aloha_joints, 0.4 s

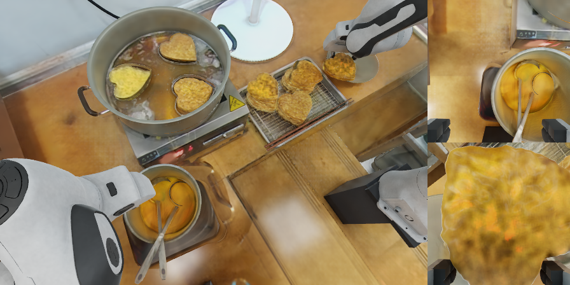R joints -26 38 3 -124 -7 161 -113, 511 -570 122, 0 0 -100, 61 79 0, 75. L joints 0 -38 0 -159 1 121 44, 329 370 429, -1 2 -100, 0 -100 -2, 78. Camera 212 206 928, 28 -16 -95, -50 -87 0
[-0.007, -0.656, -0.004, -2.771, 0.017, 2.105, 0.770, 1.00, -0.452, 0.658, 0.058, -2.156, -0.130, 2.817, -1.979, 0.96]

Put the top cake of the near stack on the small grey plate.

[-0.007, -0.656, -0.004, -2.771, 0.017, 2.105, 0.770, 1.00, -0.566, 0.729, 0.084, -2.013, -0.137, 2.735, -2.105, 0.93]
